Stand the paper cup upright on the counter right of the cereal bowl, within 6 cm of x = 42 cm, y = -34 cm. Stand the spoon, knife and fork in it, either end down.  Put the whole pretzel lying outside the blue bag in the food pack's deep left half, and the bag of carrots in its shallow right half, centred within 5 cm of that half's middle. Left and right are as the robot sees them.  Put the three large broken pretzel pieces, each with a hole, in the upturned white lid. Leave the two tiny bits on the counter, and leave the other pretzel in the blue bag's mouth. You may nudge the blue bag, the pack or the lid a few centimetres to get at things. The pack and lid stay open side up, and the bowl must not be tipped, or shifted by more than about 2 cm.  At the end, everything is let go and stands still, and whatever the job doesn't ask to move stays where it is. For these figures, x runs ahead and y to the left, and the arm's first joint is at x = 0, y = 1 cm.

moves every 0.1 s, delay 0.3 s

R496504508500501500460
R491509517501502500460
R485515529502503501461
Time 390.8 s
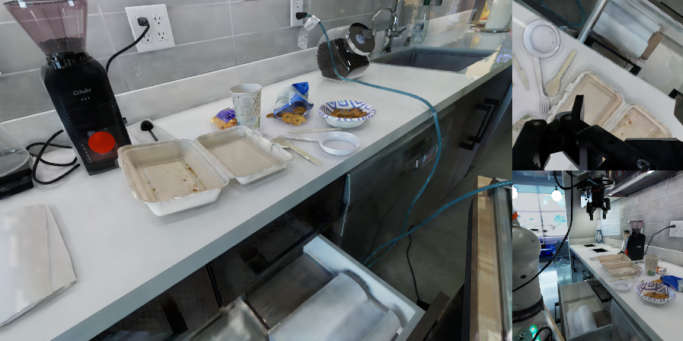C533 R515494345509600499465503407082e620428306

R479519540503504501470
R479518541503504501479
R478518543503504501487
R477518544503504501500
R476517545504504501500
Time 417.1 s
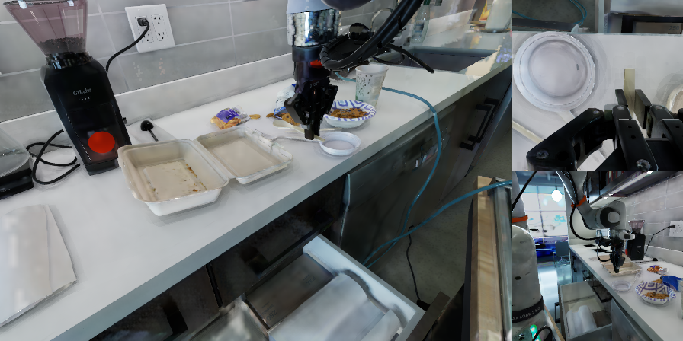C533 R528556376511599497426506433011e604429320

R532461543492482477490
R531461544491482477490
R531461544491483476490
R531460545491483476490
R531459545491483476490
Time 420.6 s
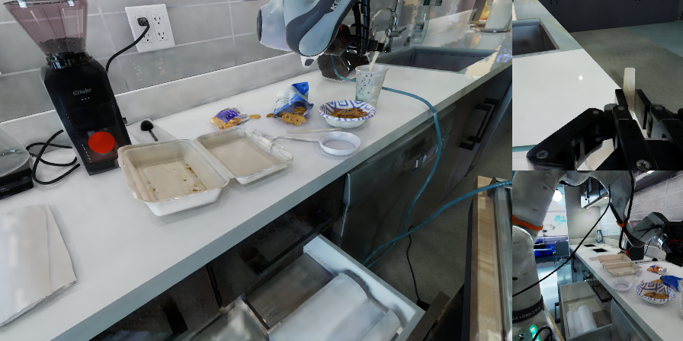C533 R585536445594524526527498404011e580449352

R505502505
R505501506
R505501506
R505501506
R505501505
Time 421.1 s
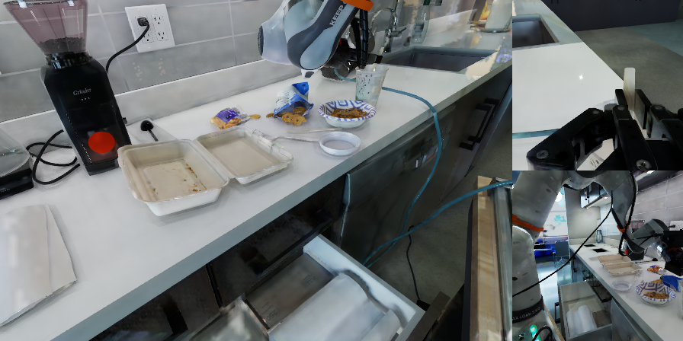C533 R585541445594523526527498404011e578451354

R504499505
R504496506
R504494506
R504492506
R504491506
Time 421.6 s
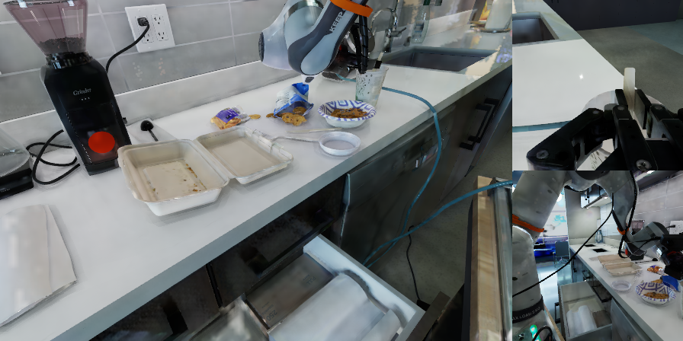C533 R585544445594523526527498404011e577453355

R504491506
R503492506
R502493504
R501494502
R500496500
R500497499
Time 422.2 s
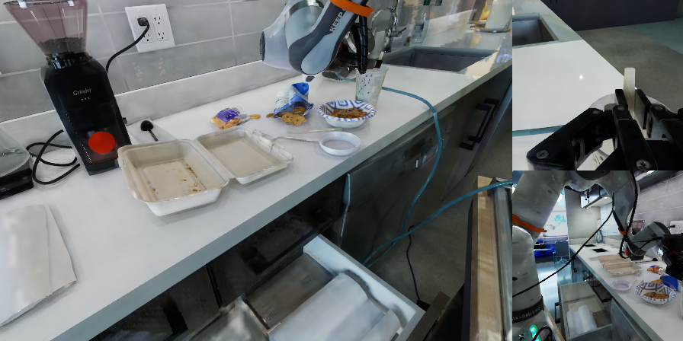C533 R586543446594523525526500403011e577453355

R500497498
R500498498
R500498498
R500498498
R500498498
R500498498
R500499498
R500499498
R500500498
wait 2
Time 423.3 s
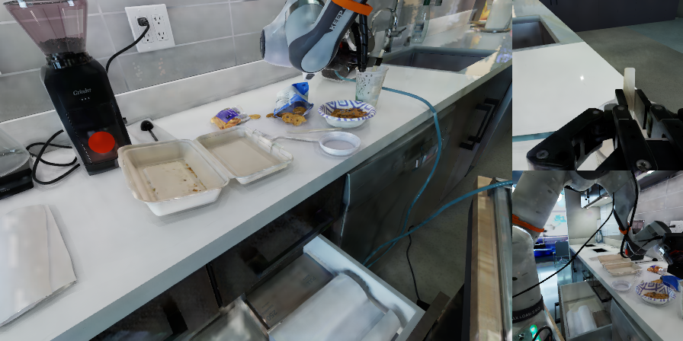C533 R586542446594523526526500403011e578453355

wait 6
R500499500500500500514
R500499500500500500514
R500499500500500500514
R500500500500500500506
hold
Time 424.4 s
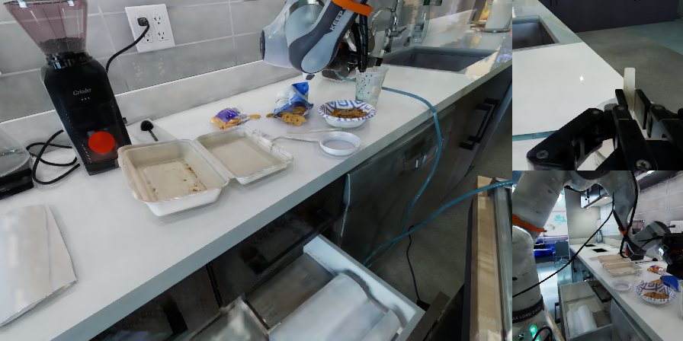C533 R586542446594523526526500404018e578453355

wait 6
R489495497
R478490494
R466486489500501502500
R457485485500502505500
R455486483499504508500
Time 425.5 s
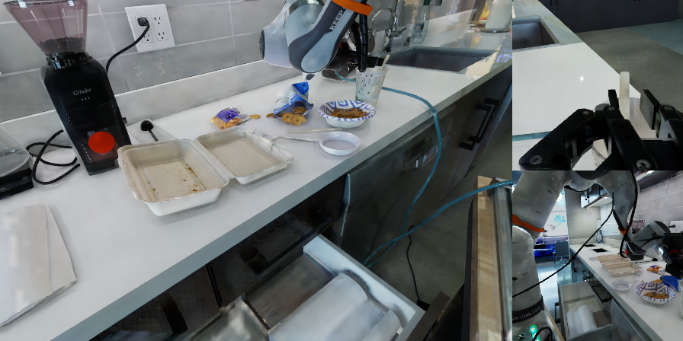C533 R585542445594522526527500404024e577452354

R457494477498507515500
R459501472498510521500
R462506469498512525500
R463508468499512527500
R462511468500512529500
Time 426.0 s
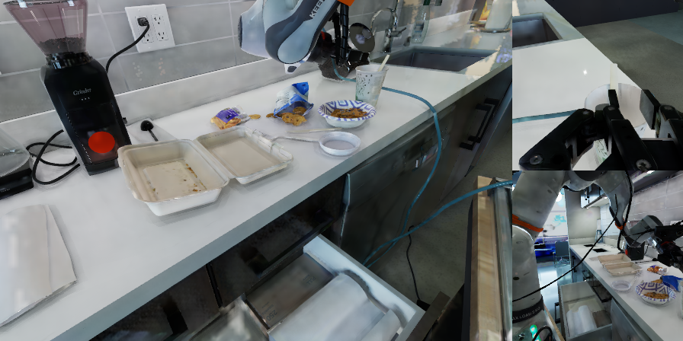C533 R569537437591533524524504403024e576450350

R460513469501512531500
R460514470501512531500
R461514469501512531500
R463514468501512531500
R463514467501512531500
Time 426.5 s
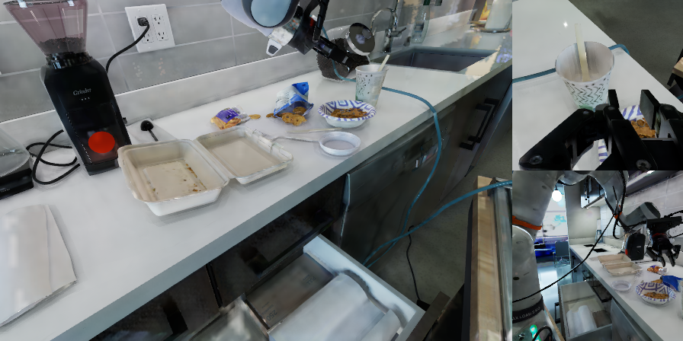C533 R556538426581558513510508401024e580446346

R463513467501512531500
R463512466501512531500
R463512466501512531500
R463512466501513530500
R464516467501513530515
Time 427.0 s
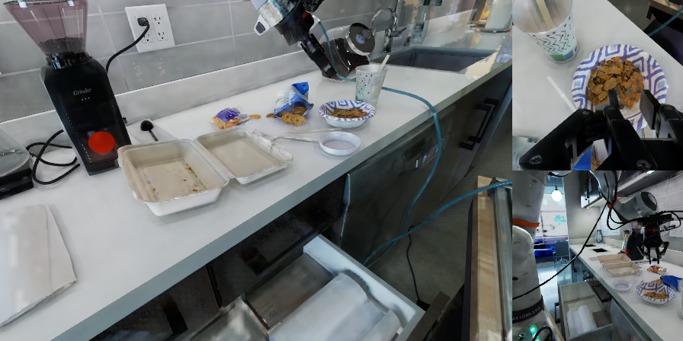C533 R542542415558582505495510401024e587439340

R466519469502513530515
R476515479501510522512
R481516483501509520500
R482517487501509518500
R481518488501509518500
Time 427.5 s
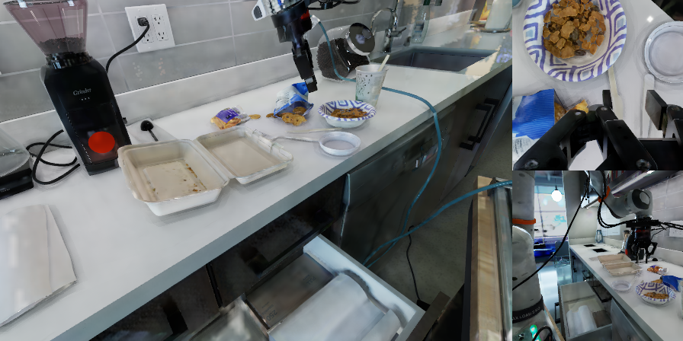C533 R530547403529596501481506402039e594434333

R483516490501508516500
R487510494501507512500
R489506497501506511500
R489505498501506510500
R488505499500506510500
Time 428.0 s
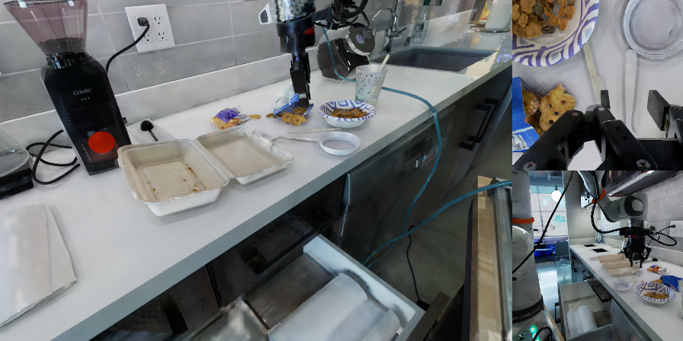C533 R525554398514599500475503403039e597432330

R488505499500506510500
R488505500500505509500
R489505500501505509500
R490503501501505509500
R491501502500504507500
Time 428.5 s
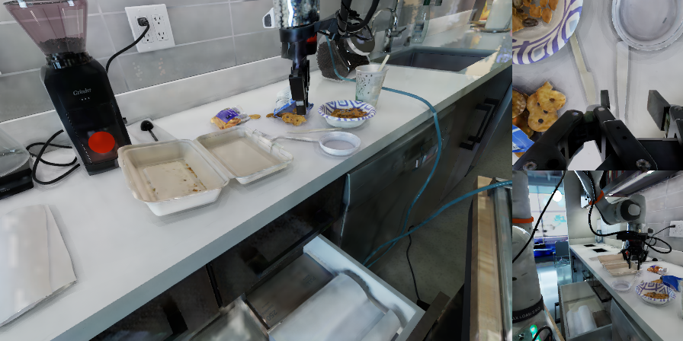C533 R523557395507600500472502404039e598432329

R493498504500504506500
R493497505500503505500
R493497506500503505500
R493497505500503505500
R495498505500502504500
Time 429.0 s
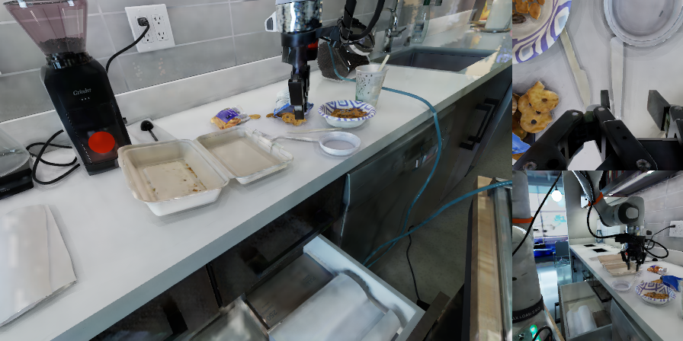C533 R522558395504600500470501405039e598432329

R497498503
R498499501
hold
hold
hold
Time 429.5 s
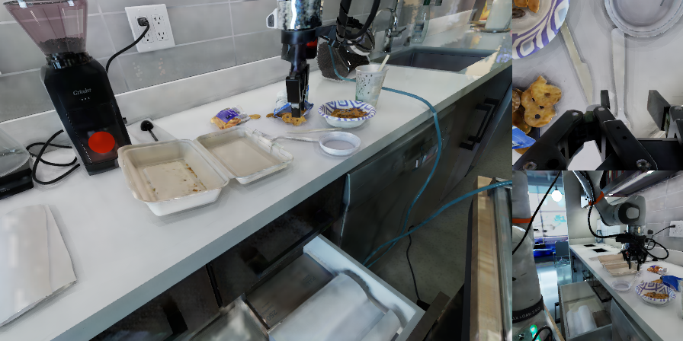C533 R521557396500600500467500406039e599432329

hold
hold
R504509500500499500494
R508517499500498500494
R512529498500497500500
R514537498500496499500
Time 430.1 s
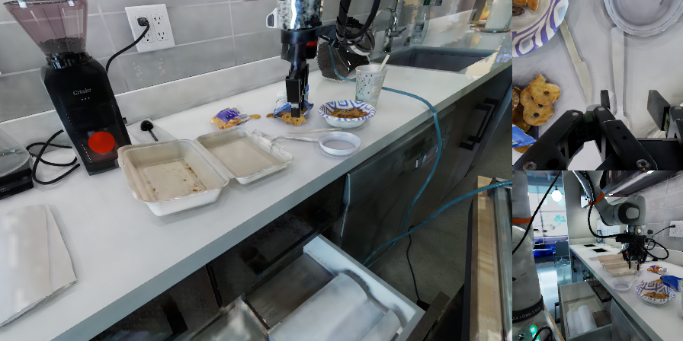C533 R521558396499600500468500405035e598432329

R510540499500497499500
R506539501
R502532503
R500525505
R500518506
